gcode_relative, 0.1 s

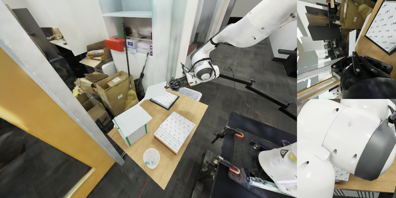R 662 -175 251, 81 37 -45, -43 -16 -89, 4. Camera 389 406 753, 44 -56 -70, -81 -58 -5

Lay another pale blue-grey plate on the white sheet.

G91 G1 X-4.7 Y-18.0 Z-15.4 A-0.1 B-1.1 C-6.0 S0.3
